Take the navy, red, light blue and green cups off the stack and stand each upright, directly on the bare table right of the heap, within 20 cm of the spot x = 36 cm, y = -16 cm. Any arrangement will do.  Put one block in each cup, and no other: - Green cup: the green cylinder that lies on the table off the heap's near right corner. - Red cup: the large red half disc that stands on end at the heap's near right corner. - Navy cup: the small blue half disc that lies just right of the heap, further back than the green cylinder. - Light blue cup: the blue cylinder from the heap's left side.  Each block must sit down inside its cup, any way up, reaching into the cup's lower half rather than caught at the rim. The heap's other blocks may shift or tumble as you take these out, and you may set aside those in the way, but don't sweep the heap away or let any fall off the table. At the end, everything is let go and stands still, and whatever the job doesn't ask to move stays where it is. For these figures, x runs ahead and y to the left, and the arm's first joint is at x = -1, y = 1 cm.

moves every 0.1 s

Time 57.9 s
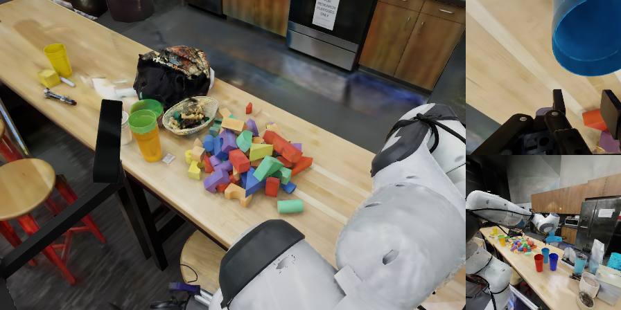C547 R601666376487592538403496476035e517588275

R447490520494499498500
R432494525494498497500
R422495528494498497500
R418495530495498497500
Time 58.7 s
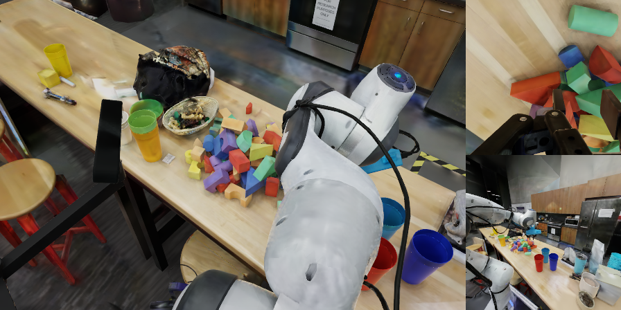C547 R554661395489595529404498471035e509591268

R421496536497499498500
R421496538497499498500
R420494540497498499500
R420493544497498500500
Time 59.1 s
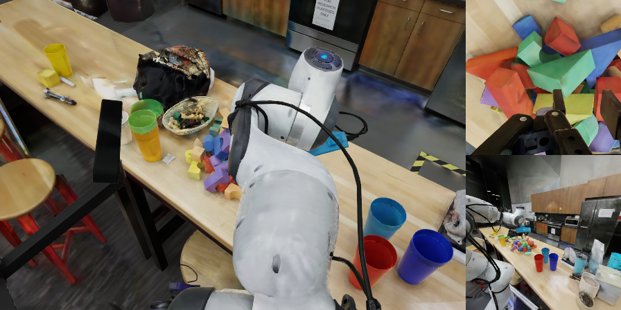C547 R528660404493596526405501469035e507591269

R420494548497498501500
R420497552496498501500
R419499555495498501500
R418501557496497502500
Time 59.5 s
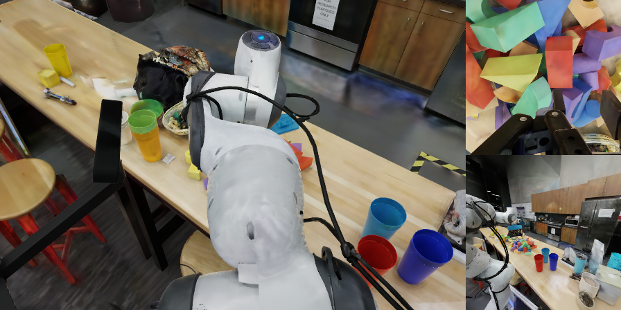C547 R503657414494597525405502468035e507588277

R418502558497496503500
R419504558499494503500
R420505558500493504500
R421506559501493504500
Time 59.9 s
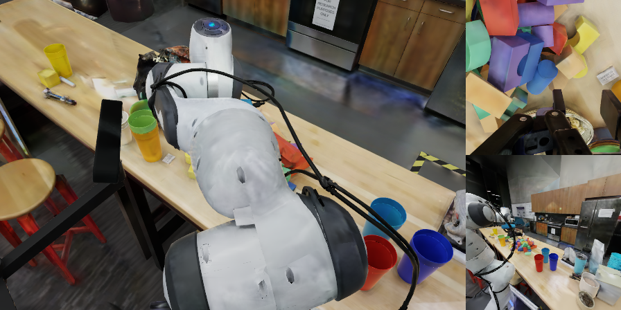C547 R478657427489596526408500462035e508586292

R420507559502492504500
R422508559502492504500
R423509558502492505500
R430509554502493505500
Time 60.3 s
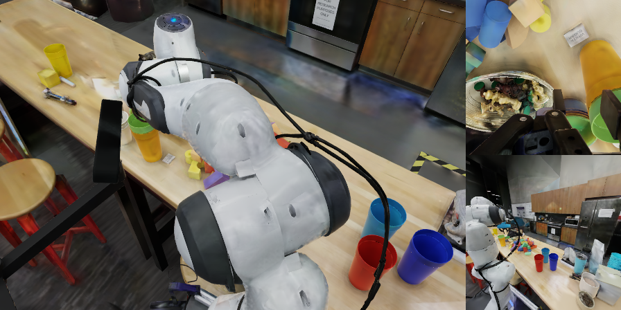C547 R454658439484594529411499454035e508587308

R437509550502494505500
R447508544501495504500
R455507539501496504500
R465505532500497503500
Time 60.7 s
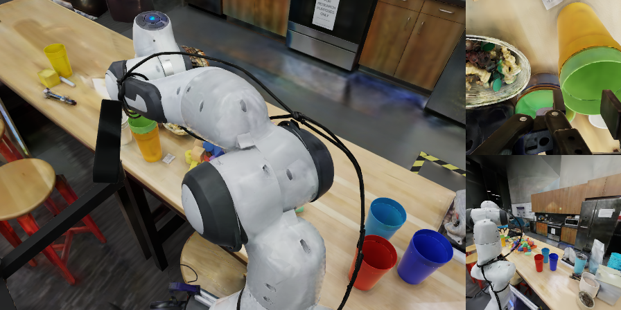C547 R440659448480593530414498450035e508590321

R473505527500498503500
R483504521
R490504516
R494504513
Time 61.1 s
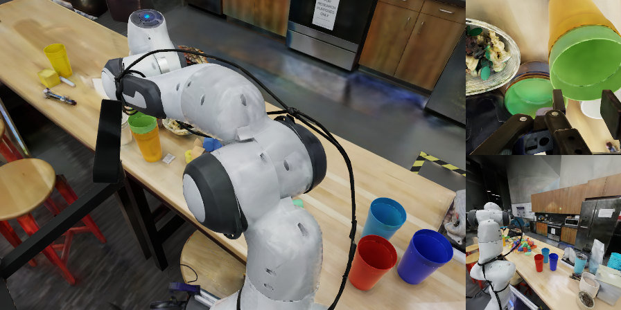C547 R434659452478593530415497448035e508593327

R496504511
R496505510
R497505509
R498505507
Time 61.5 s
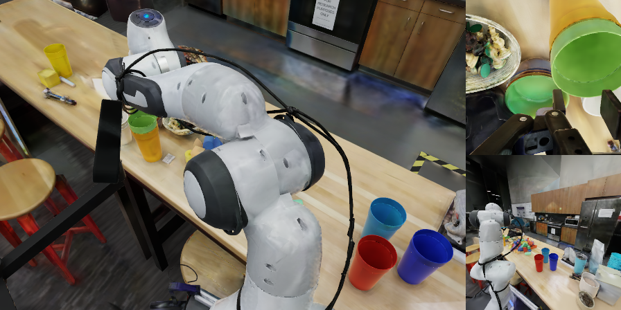C547 R433660454477592531415496448035e508594330

R499503504
hold
R501498498
R501497496
